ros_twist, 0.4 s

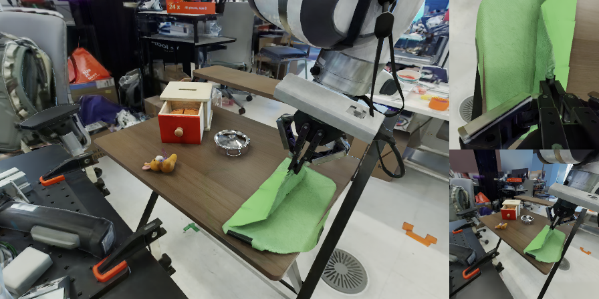R 624 -187 100, -7 19 -98, -21 96 20, 9. Camera 255 -371 377, 59 61 -54, 73 -68 3

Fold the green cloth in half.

twist: {linear: {x: 0.010, y: -0.045, z: -0.060}, angular: {x: 0.00, y: 0.01, z: 0.00}}
gripper: {position: 0.000}
